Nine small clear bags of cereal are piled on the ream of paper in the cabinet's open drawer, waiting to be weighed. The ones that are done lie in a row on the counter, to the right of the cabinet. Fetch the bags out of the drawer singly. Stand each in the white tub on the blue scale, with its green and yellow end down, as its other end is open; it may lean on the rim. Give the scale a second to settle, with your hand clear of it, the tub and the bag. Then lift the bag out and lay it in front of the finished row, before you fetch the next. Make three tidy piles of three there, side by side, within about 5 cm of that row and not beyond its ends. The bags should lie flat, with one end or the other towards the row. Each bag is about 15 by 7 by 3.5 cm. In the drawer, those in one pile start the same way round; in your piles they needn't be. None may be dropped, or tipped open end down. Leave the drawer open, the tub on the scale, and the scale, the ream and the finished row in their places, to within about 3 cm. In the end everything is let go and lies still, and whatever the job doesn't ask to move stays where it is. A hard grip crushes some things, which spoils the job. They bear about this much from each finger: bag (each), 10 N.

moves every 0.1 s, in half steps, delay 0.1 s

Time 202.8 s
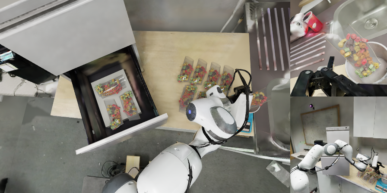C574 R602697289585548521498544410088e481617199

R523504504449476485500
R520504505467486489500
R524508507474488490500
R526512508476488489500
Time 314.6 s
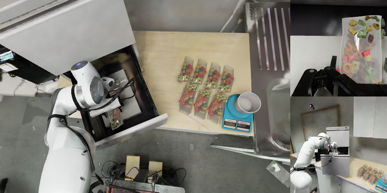C574 R435712277513591460407497464081e447602197

R503506499501504494500
R504502500501504494480
R504502500501504494480
R504502500501504494482
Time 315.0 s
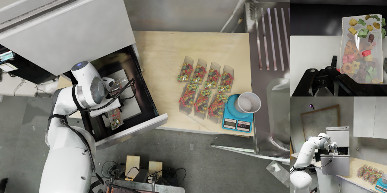C574 R435712277513591460406498465069e448602197

R503502499500502496492
hold
hold
R503490499
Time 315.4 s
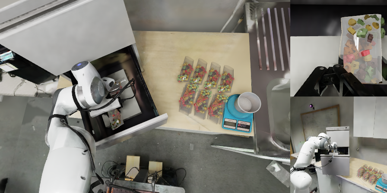C574 R435712277513591460406498466061e447602197

R503478499
R503454499
R503432499
R504396497
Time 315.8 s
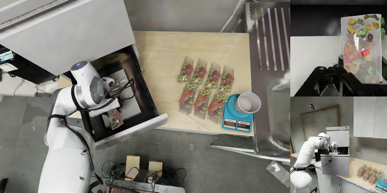C574 R436710278514591460406499466061e447601196

R502368497
R500392496
R497428494
R496464491
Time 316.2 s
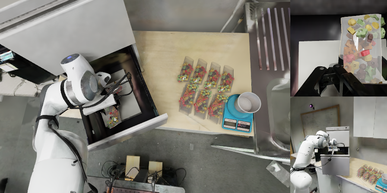C574 R436695279516591462406502467061e446599193

R496486491495498504500
R496492491495498504500
R496492491495498504500
R495492493495498504500
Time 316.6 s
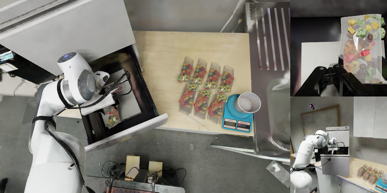C574 R436694278516591461406502467061e446598192

R495494497
R497494501
R498496503
hold
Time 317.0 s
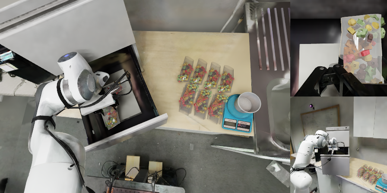C574 R436693277515590460406500466061e446598192

hold
hold
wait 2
R508466507503502499500
R515432511505504496500
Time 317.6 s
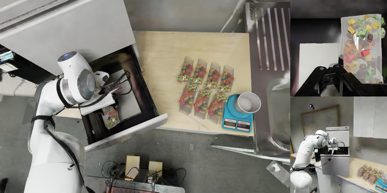C574 R436693277515590460406500466061e446598192

R536398525513510489500
R557378534521516482500
R579380540525520475500
R589388541528524470500
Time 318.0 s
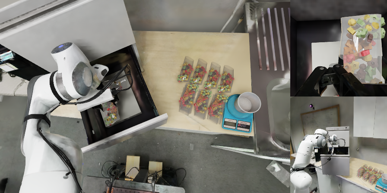C574 R442678283516593466405506471061e447596190

R596402541528526467500
R597412539528526467500
R603418537526528466500
R604420536526528466500
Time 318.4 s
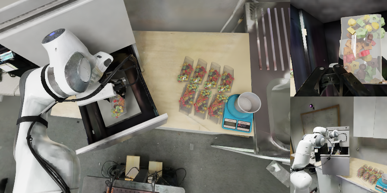C574 R456664289525594476404522484061e448595187

R599428533525528468500
R593436530521526471500
R580446525519522474500
R580452525519522474500
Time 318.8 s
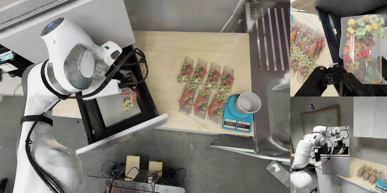C574 R470654294534592482406534498061e449594187

R582456526519522474500
R578462528518522476500
R583466533520522477500
R589470538523522476500
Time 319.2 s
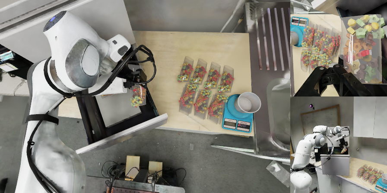C574 R481648295541590484410543511061e450595188

R586476539523520476500
R590480539523520476500
R593482539524520477500
R587484537524518477500
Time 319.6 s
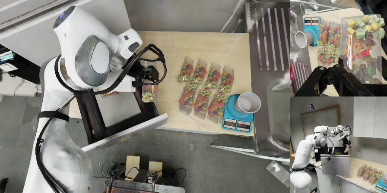C574 R494645299548587488416549523061e451596189

R591486535524518477500
R594488532524520477500
R589490530523518479500
R593494527525518480500
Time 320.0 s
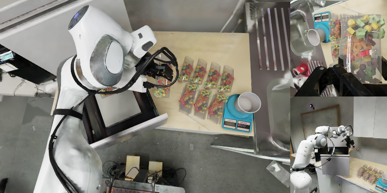C574 R507643301554584491423553536061e454597190

R595498526526518478500
R591500522525518480500
R592504515525516480500
R593508511525516480500
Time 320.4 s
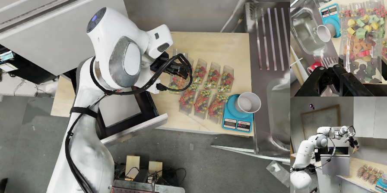C574 R521643304559580494432554549061e456598190

R586510507524514482500
R588514503523514483500
R590516500524514482500
R583516499523514483500
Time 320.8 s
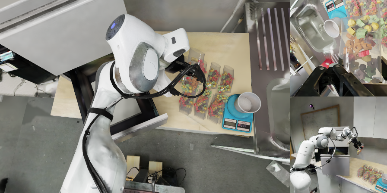C574 R534645304564577497440552560061e459598190

R584518497525514484500
R585520495525514484500
R580520497524512486500
R583522496524510486500
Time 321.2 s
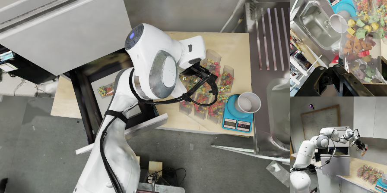C574 R548647302568573499448549571061e462598190

R584524494526510487500
R579524494524510486500
R580526492524510486500
R582528493526510487500
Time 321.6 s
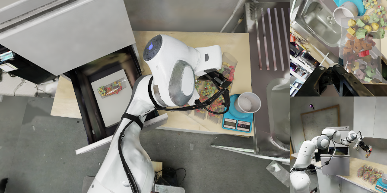C574 R561651300572570502456543579061e466599190

R575526497525508489500
R578528496525508489500
R579530494526508490500
R574528496524508490500
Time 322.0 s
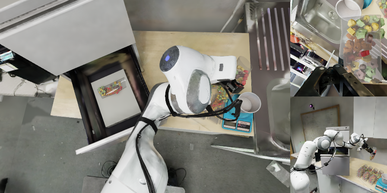C574 R574654299575566505463535586061e469601190

R576530495526506491500
R578532496526506491500
R573530497526506491500
R575532497525506493500
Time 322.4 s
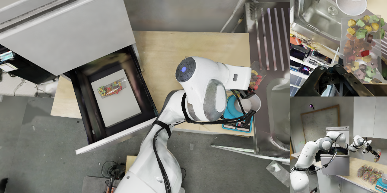C574 R586659296577564509469525592061e474603191

R577534498525506493500
R573530500525504493500
R577532502525504493500
R580536504526506494500
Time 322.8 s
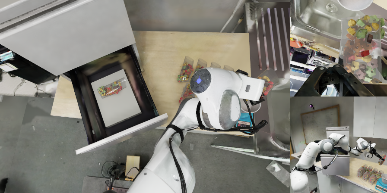C574 R598664293578562512473515595061e479607192

R575534506524504495500
R572544506524504495500
R571552508524504498500
R563552510523502497500
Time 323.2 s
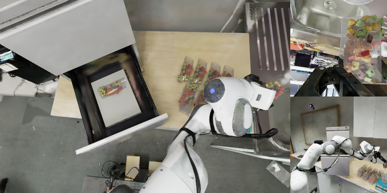C574 R609671291579560514478506597061e484613193

R549564514520500497500
R538576514517500498500
R522562517513498498500
R510562519508498498500
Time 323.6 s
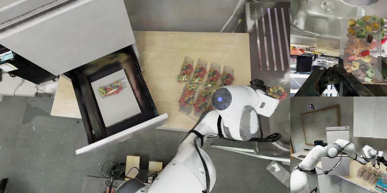C574 R616681290579559517480500598061e489619196

R504560521506498497500
R500562521506496497500
R498568520505496496500
R497570517505496496500
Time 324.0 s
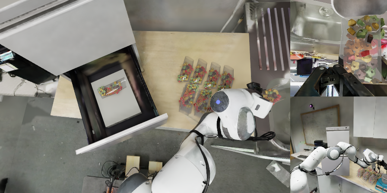C574 R617692291579559517480498598061e490625198

R497568517503496495500
R497544517503496495500
R497538517503494495500
R497532517503494495500
